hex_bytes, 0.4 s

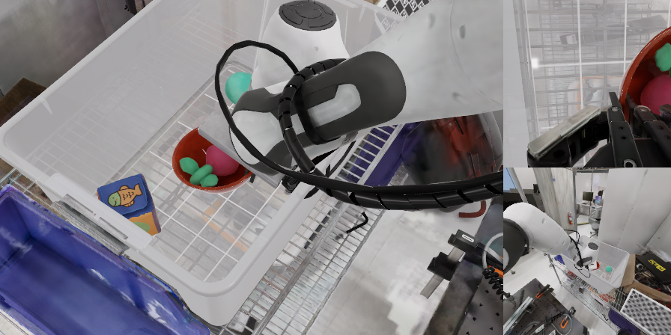R 1 772 511, -19 98 0, -80 -15 57, 9. Camera 840, 0 83 56, 100 0 0

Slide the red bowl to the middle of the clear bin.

7F57F580F8107F6801A31
